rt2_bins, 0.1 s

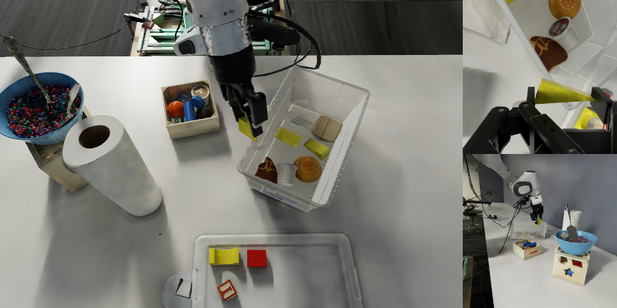R 579 134 171, 31 22 -93, 79 48 38, 63. Camera 918 110 670, -48 -2 -88, -1 100 -1

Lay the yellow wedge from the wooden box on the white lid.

0 136 133 128 128 128 128 185
